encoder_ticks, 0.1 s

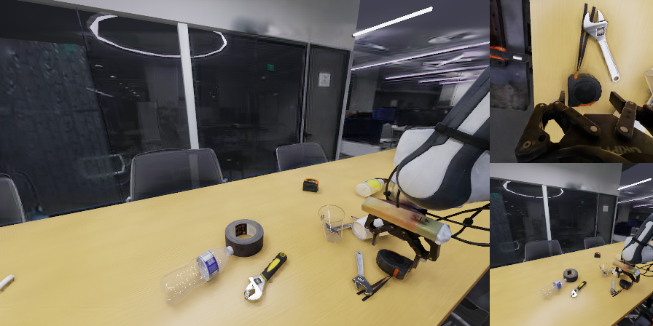R joints -31 5 10 -158 -10 163 68, 367 -130 45, 0 0 -100, 99 16 0, 84. Camera 159 391 441, 88 -37 -30, -39 -92 -2
1693,2104,2161,252,1939,3907,2826,84

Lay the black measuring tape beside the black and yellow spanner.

1697,2152,2142,263,1892,3946,2860,84
